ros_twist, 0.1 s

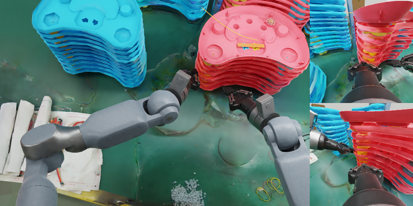R 645 -118 128, 59 57 -57, 69 -72 -1, 0. L 693 -13 126, 78 -27 -57, -33 -94 -1, 0. Camera 183 19 1139, 32 8 -94, 25 -97 0

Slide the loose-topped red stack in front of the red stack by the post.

right_twist: {linear: {x: 0.068, y: -0.094, z: -0.001}, angular: {x: -0.03, y: -0.01, z: -0.42}}
right_gripper: {position: 0.000}
left_twist: {linear: {x: 0.083, y: -0.063, z: 0.000}, angular: {x: -0.04, y: 0.05, z: 0.13}}
left_gripper: {position: 0.000}
